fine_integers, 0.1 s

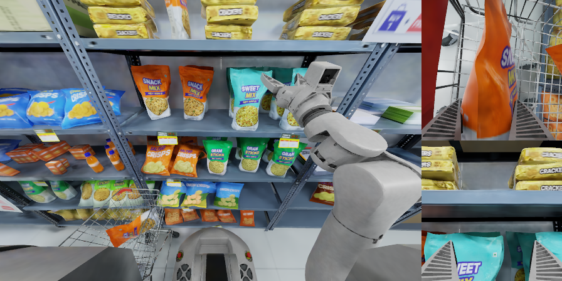R 393 -237 259, 96 -2 29, -1 -100 0, 119. L 6 534 -656, 19 12 -98, 98 6 20, 80. Base. Camera -110 23 299, 84 0 -54, 0 -100 0
39251,-23715,25942,18694,-197,25135,11853,569,53417,-65641,20863,22453,3291,8003,0,0,0

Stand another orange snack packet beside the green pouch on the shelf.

39277,-23705,25934,18670,-199,25161,12000,540,53483,-65635,20870,22461,3292,7187,-4,3,0
